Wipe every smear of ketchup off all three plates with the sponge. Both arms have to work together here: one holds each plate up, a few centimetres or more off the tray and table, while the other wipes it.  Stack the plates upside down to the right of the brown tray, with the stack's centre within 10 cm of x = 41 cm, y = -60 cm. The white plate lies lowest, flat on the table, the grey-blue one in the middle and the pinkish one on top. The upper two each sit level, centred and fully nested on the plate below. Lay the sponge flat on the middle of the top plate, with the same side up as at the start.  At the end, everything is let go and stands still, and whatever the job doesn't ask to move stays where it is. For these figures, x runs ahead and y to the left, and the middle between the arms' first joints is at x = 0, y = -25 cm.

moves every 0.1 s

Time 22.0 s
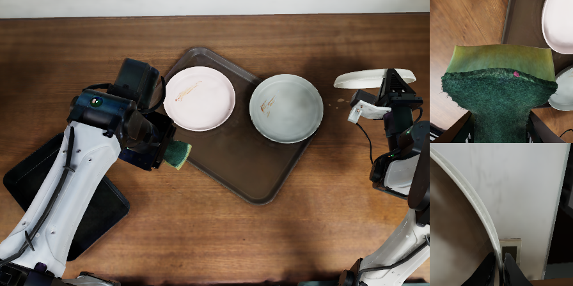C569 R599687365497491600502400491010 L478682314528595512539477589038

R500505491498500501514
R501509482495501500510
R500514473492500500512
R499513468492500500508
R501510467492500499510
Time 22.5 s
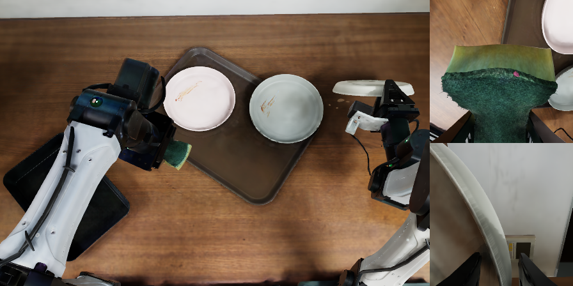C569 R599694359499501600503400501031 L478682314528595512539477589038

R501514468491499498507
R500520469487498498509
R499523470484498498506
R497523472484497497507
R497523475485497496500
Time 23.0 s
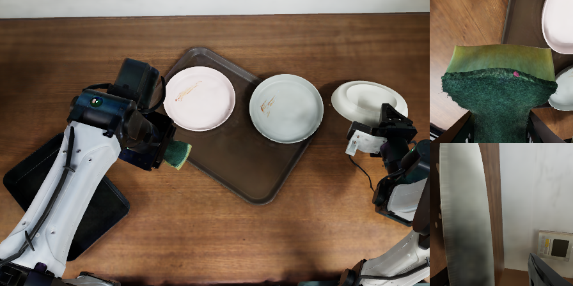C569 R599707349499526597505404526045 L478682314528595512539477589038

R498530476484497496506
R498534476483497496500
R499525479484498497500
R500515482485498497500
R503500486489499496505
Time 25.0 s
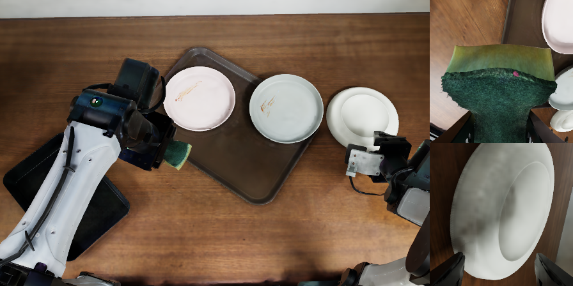C569 R599720336497561579500421562054 L478682314528595512539477589038

hold
hold
hold
R499486496
R499472493
R501461499501503503500
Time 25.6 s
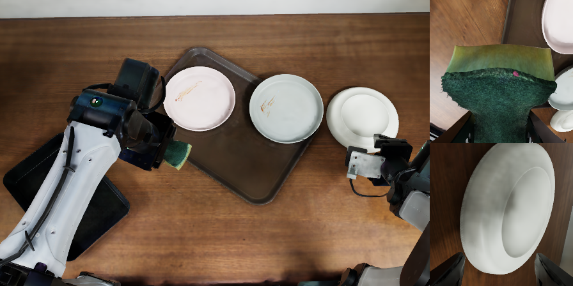C569 R598716333496564576502424564054 L478682314528595512539477589038

R501460505500505506500
R498472511497510515500
R494480515494514521500
R492487518491519527494
R488491520489521529494
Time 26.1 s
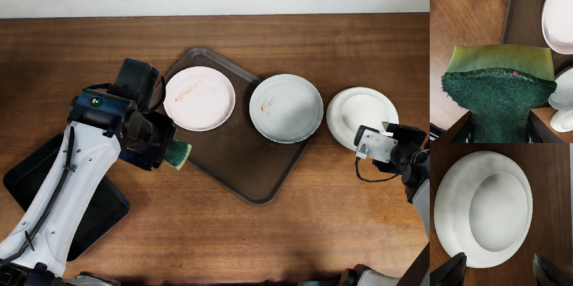C569 R596705336491569572525431568050 L478682314528595512539477589038

R488497520487524530494
R487501518484525531500
R486502517483527530500
R486501518483528528500
R485501517482529527495
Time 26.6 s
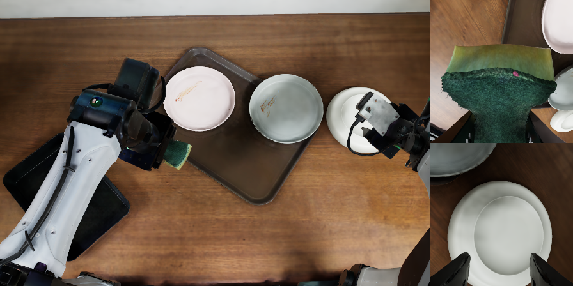C569 R591703342483578560564462567045 L478682314528595512539477589038

R485503516481529526495
R484504515480530524495
R483505514479531523500
R482505513479532521495
R482506512478533520500
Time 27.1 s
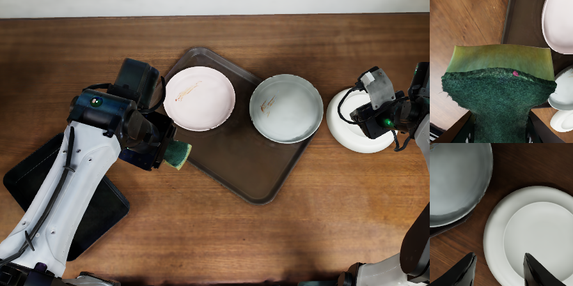C569 R583702346476586545589501545036 L478682314528595512539477589038

R481506510478533518500
R481507510477533516500
R481508509477534514495
R481509508476535512495
R480509506476535511494
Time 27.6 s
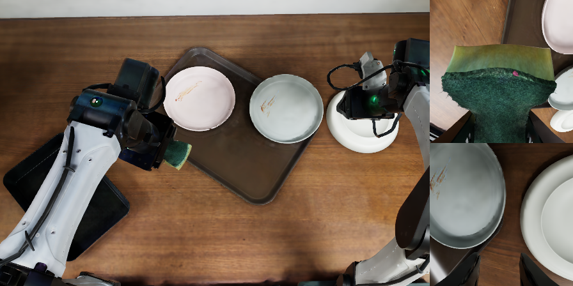C569 R575702347472592528596527505030 L478682314528595512539477589038

R480509506476535509500
R487510505483526506500
R494510505490517502500
R499510503494510500500
R499510502495505499500
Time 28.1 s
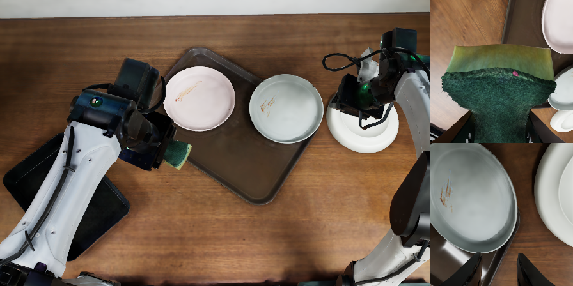C569 R571701348471593521591533477027 L478682314528595512539477589038

R499511502496503499500
R499511502496502498500
R499509501497501498500
R500505501
hold
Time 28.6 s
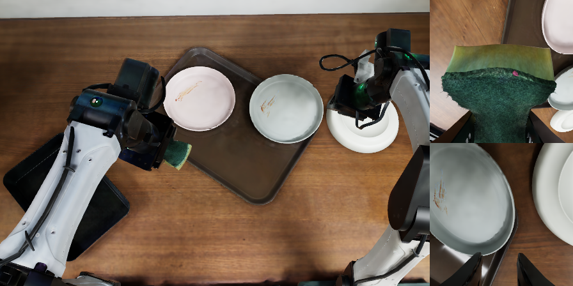C569 R570704348473594519591531474027 L478682314528595512539477589038

hold
hold
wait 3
R500515502
R501530503
R501543501
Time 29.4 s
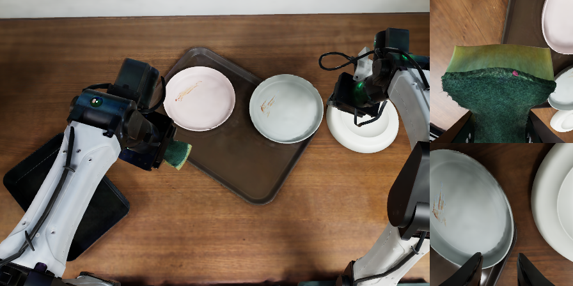C569 R571707351474594523592531475027 L478682314528595512539477589038

R500551493496500500500
R497544492496500500500
R494535493497500500500
R492527494
R491524494497500500500
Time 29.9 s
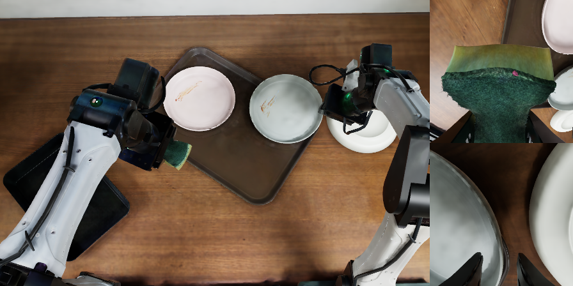C569 R570721353474594522592531476027 L478682314528595512539477589038

R493522493496500500494
R494519493497501500494
R497513492497501500500
R500507490497501500500
R501506490497501500500
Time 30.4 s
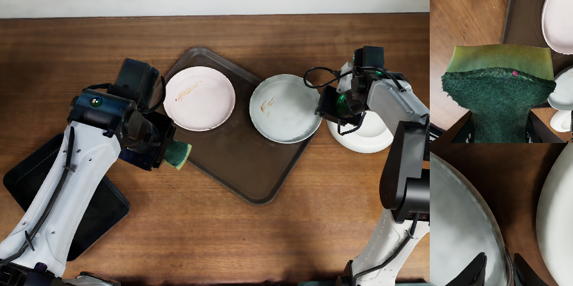C569 R568724353474594522592531476022 L478682314528595512539477589038

R500506490
R500506490497500501500
R500506490
R500506490
R500506490
R500506491
R500503494
R500501497
hold
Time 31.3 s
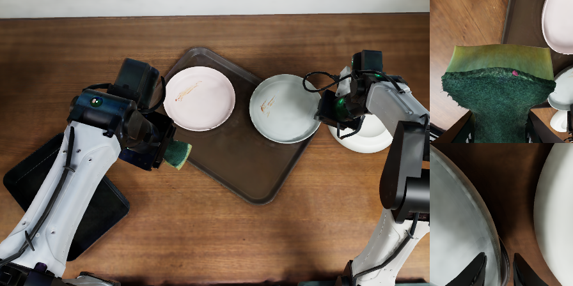C569 R568725351474595519592530475022 L478682314528595512539477589038

hold
hold
hold
hold
hold
R500499500500500500479 L500499500500500500490
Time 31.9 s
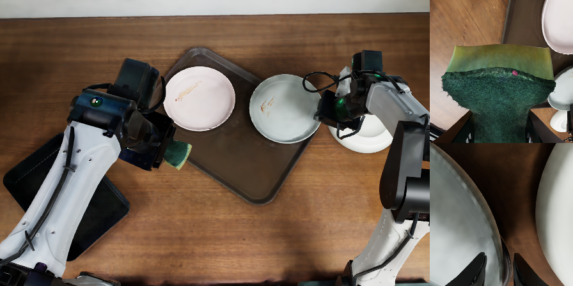C569 R568725351473595519592531475013 L478682314528595512539477589037

R500499500500500499479
L500500500500500500463
R501499502 L500499500500500500463
R501499502 L500499500500500500464
R501499502
R501484502 L509499501
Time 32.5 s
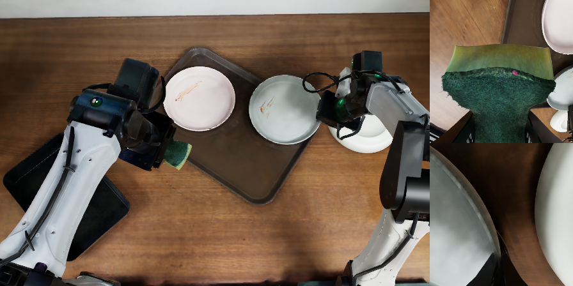C569 R568726350474595518592530475004 L478682314528595512539477589037

R501469502 L518499503
R498457501503501499497 L526499504
R495448505507501499497 L529496507
R486448499510502498497 L530492510504499499490
R476454490511503497497 L530491511504499499490
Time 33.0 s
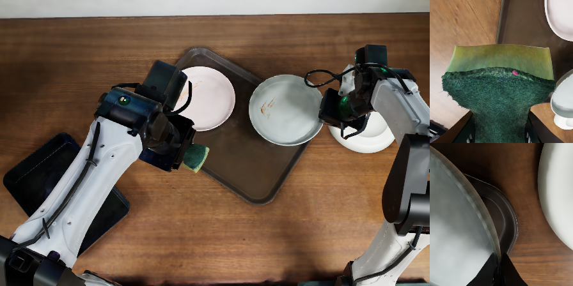C569 R565715345475595516592529474004 L488684314528596509541480589037

R465466474508505497497 L529491511504498500490
R462477464506507497497 L529492511503498500490
R462482460505509497497 L529492510503498500490
R463483460505510496497 L530492510503498499490
R464482462506511496497 L530492510504498499490
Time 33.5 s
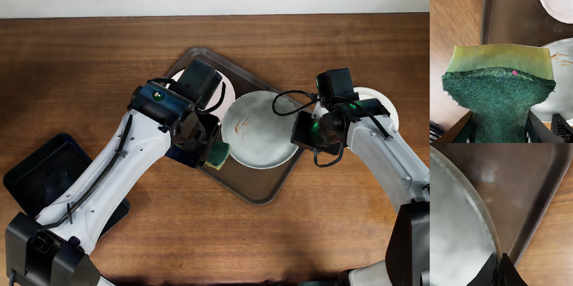C569 R548708328480596521594525475004 L499684315527596509541480589037

R465483463506512496497 L531492510504498499490
R466483463507513496497 L530492510503498499490
R467484463507513496497 L531492510503498499490
R482488477505512498497 L521492508503498499490
R496492492504512499497 L512492506503498499490
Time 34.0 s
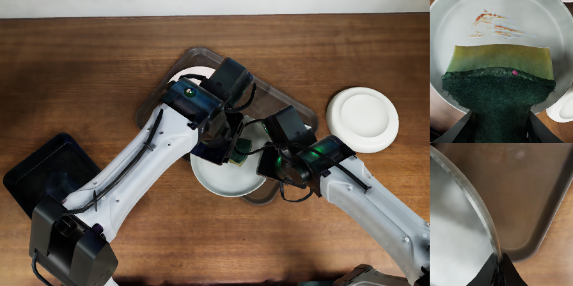C569 R533703312485595526593522472004 L509684317527596509541480589037

R505495502503510499497 L506492505503499499490
R506496503503507499497 L505492505504499499490
R504495502502505500497 L505492505503500499490
R503495502502504500497 L505492505503500499490
R502495502502503500497 L505493504
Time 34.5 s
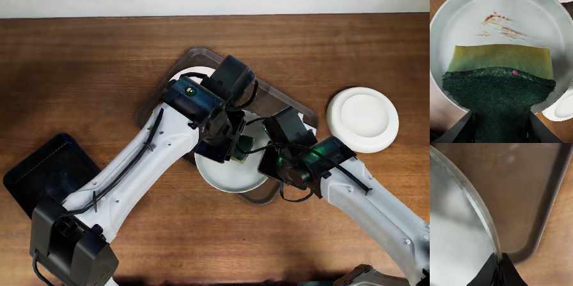C569 R534703312488595529591522466004 L510682318527595512539478589037

R501496502 L503497501
R500498501
hold
hold
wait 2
L503514505501500499508
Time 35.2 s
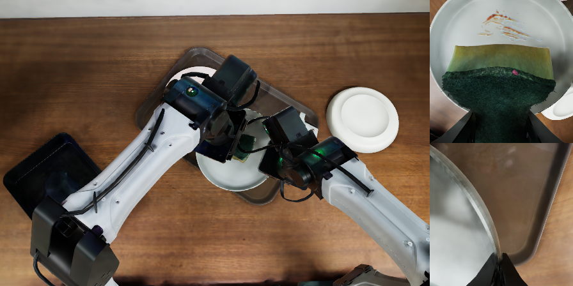C569 R534702313489595530591522465004 L511682319528595513539476589037

L507528509501501498500
L505539506
L500550499495501502500
L500550499496501501500
L497542496496500501500
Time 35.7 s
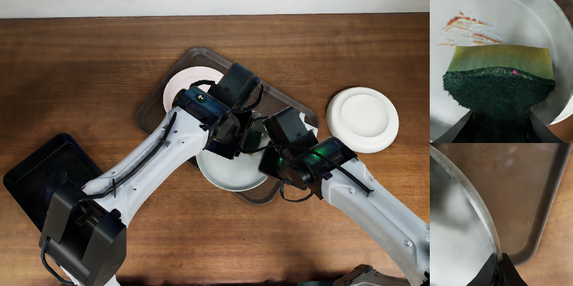C569 R534702313489595530591522465004 L515693325532593518538470587037

L494536492495500502500
L493532491495499502500
L493530492495498501500
L491529478495493499500
L488526464496487498500
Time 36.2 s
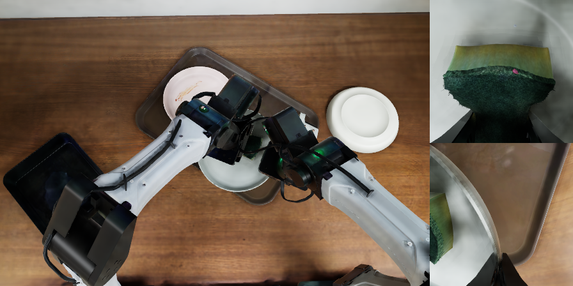C569 R535703312490595529591520464004 L516702324534592520534467588037

R498499501 L488520464495488499500
R496496504502499502497 L489515471494492502500
R496496504502499502497 L496509495494502504500
R496496504 L500504510495510506500
R497497503 L507500523496516508500
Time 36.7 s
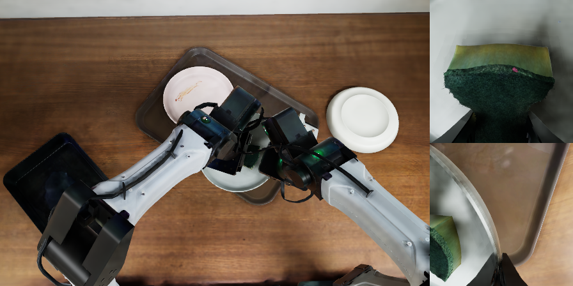C569 R535703313491595530591520465004 L516703321530594517533473591037

R498498501 L511498531498520509500
R496498498499499503497 L505500525500515505500
R494498497498498503497 L498504516501509502500
R494498497499498503497 L486512495500499499500
R495498498499498502497 L480516481500491497500
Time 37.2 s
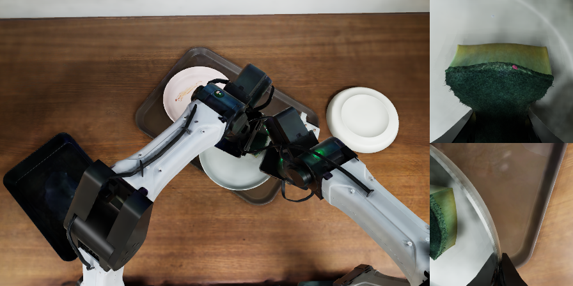C569 R536703313491595530591520464004 L519701327530594515544472585037

R496498498 L477519469499486495500
R497498500 L477519461497483495500
R499497503 L483517471495488498500
R502497506502503500497 L490516478493495501500
R505497507503504499497 L498514491490504504500
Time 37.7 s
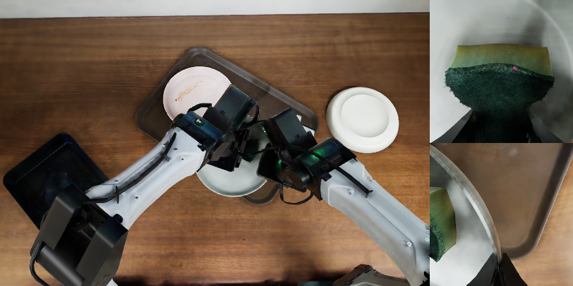C569 R533703311486595527592522468004 L515701323534591525530465589037

R506497507503504498497 L501511501488510506500
R505497506503504499497 L504509508488512505500
R503497505502503499497 L503507509490512503500
R501498502 L496508501494507500500
L492512494497503498500
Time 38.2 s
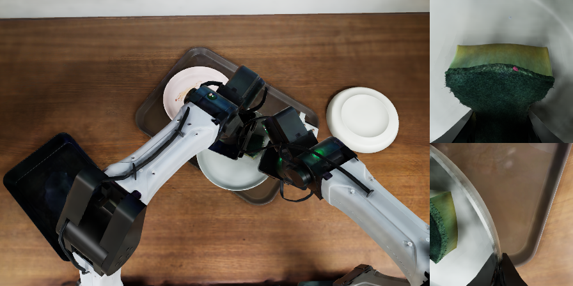C569 R535702313490595530591522464004 L518701326531594513540475588037

L488515486500498496500
R498501498 L484516479503495495500
R497501497 L484514479499496497500
R497501497 L485513482494498501500
R499501498 L488511487491500503500
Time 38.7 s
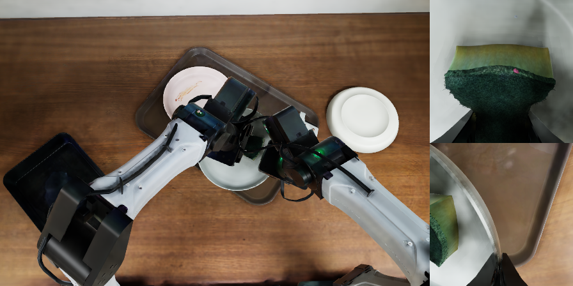C569 R534702313489595530591522465004 L517701325538590521536465587037

L489508489490501505500
L490498489492501504500
L491489491495500502500
R503502500 L490475491497500503500
R503503499 L489462491499500503500
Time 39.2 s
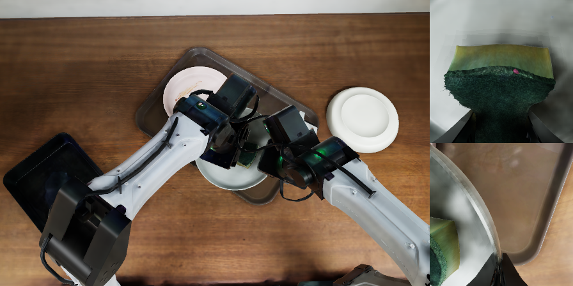C569 R533701313486594531591524466004 L513698320530595511538478590037

R503505498 L489449494502501503500
R504506498 L489441494504501503500
R504506498 L493454497505501501500
R504506498 L497469499506501499500
R504506498 L496485497503501499500
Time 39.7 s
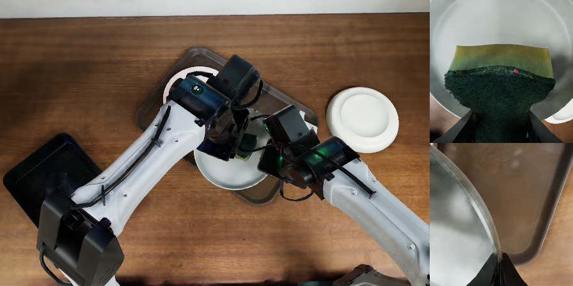C569 R533701313487594531591524466004 L511685320527596511539478590037

R503505498 L495491495
R503505498 L496490496
R502505497 L496490496
R502505497 L497490497
R502505497 L498492498
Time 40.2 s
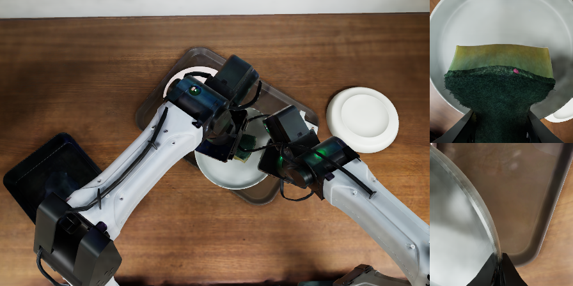C569 R534701313487594531591524466004 L511683319527595512539478589037

R502505497 L498496499
R501505497
R501504497 L499502500
R501503498 L499502500
R501502499 L499502500
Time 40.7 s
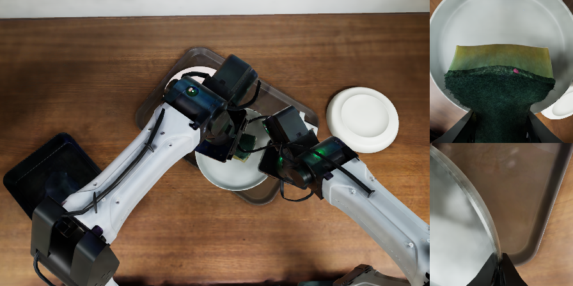C569 R534702313488595530591522465004 L510682318528595513540477589037

L499502500
L500502500
L500502500
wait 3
L501516504501504500500
L502531507502507499500
L501538506501509500500
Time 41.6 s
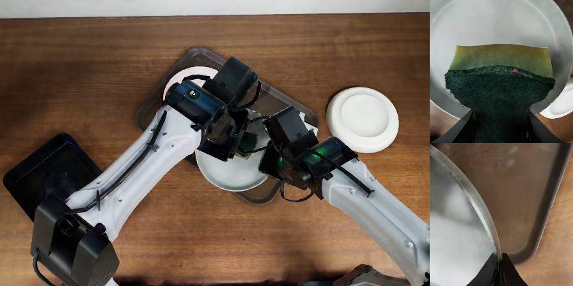C569 R534702313488595530591522465004 L512686321529594515542473586037

L498542504499509501500
L500543506500510501500
L500542504498508501500
L499540500496506501500
L500535500495503501500
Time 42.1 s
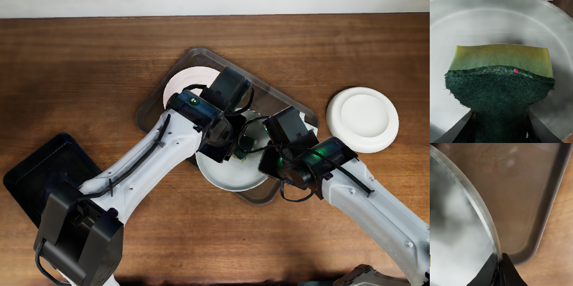C569 R534702313488595530591522465004 L512696324531594516549469582037

L500532501495502500500
L498527504495504500500
L494522506495506500500
L498515508497510501500
L505509509499513502500
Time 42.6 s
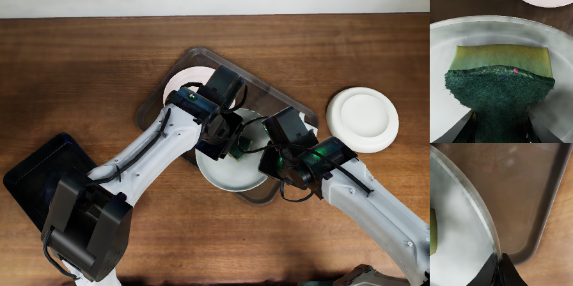C569 R534702313489595530591522465004 L510701326532594511554472579037

L511504508501513502500
L514503507502512501500
R498499500 L513505500499501500500
R498499500 L513507494495491499500
L512507493492483499500
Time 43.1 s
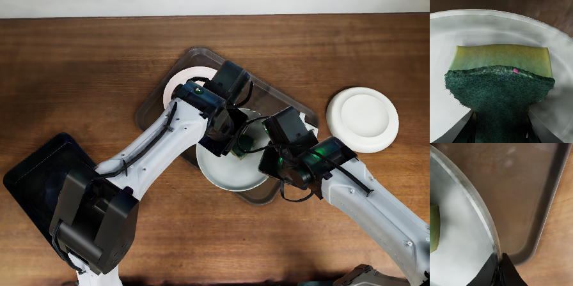C569 R534702313489595530591522465004 L513701327531594510557473578036

L511507494490478498500
L506509493492481497500
L501510492495486497500
L498512487500489495500
L495512480503490493500
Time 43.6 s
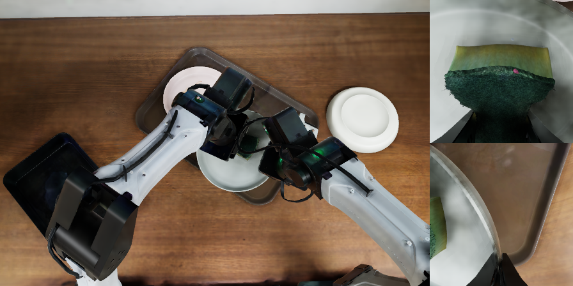C569 R535703312489595529591521465004 L514702326536592515540471587036

R499497501 L496509482501493496500
R499497501 L498507485497497499500
R499497501 L501505493495499502500
R499497501 L501502495494501503500
R499497502 L501491496495501503500
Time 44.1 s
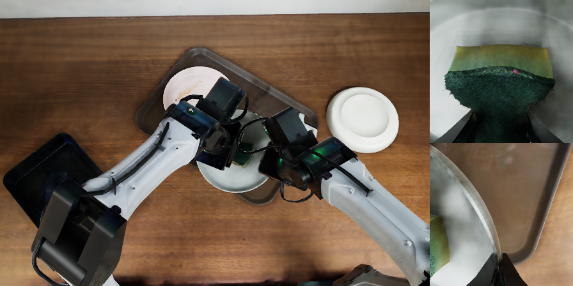C569 R534703312489595529591522465004 L511701321535593513537474589036

R500497502 L503483499
R500497502 L502473498500500502500
R500497502 L500464496501500503500
R500497502 L500453496503500504500
R500497502 L500446497505501504500
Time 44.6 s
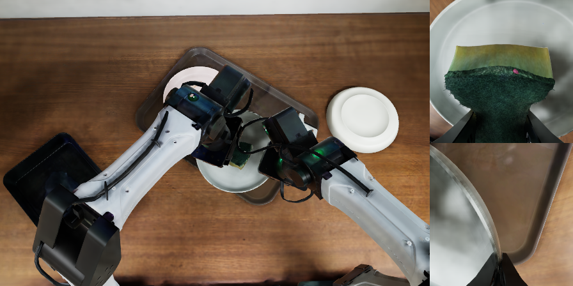C569 R534703312488595529591522465004 L509691318528596507539482590036

R500497502 L503458501506500502500
R499497501 L504475504506500499500
R499497501 L503490503504499499500
R500497502 L502495500
R500498501 L502495500
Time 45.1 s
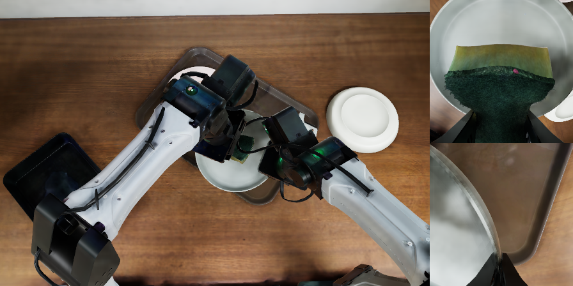C569 R534702313488595529591522465004 L510683318527596511540479589036

L502495500
L502495500
L502495500
L502497501
L501498501
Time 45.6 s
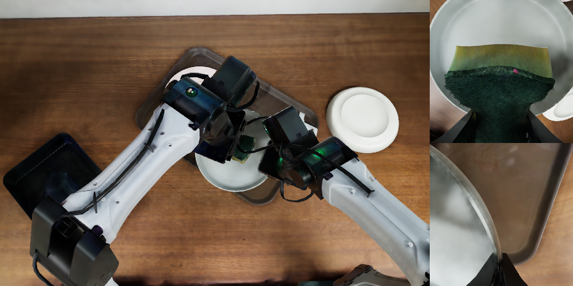C569 R534702313488595530591522465004 L510683318527595512539478589036

hold
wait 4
R511498501502498499497 L485499499
R521496502504496499497 L468499496
R524491514510489497497 L454501493
R522492523513484495497 L448507490497502502500
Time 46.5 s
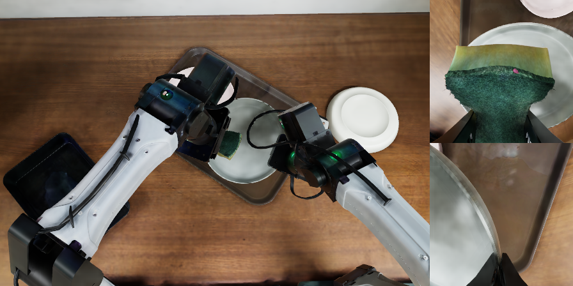C569 R539697318486591540592527470004 L501679319528594518536473589036

R517491535516477491497 L449513488496503502500
R515490541518474488497 L451516485495504502500
R516487544520472484497 L450515484494505501500
R517487545520472481497 L452513484494505501500
R519488544520473477497 L469513486495506500500
